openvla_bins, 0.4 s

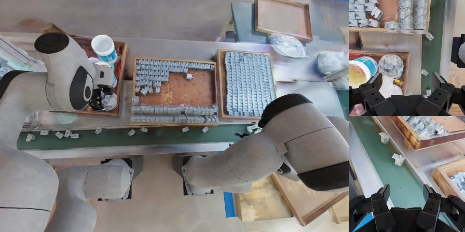R 348 141 907, -64 -37 68, 50 -86 1, 58. L -302 -83 657, -10 25 96, 4 97 -24, 85. Camera 960, 10 -24 -96

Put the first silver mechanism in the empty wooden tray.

94 118 137 122 107 139 173 128 128 128 128 128 128 255
